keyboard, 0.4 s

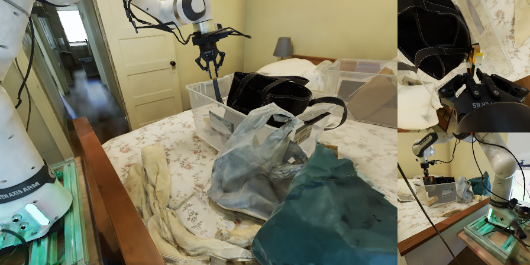R 59 224 901, 20 98 -4, -98 20 -5, 25. Camera 534, -2 50 86, 100 4 0

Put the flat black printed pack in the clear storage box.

> d14 f55 w5 q1 j2 x1
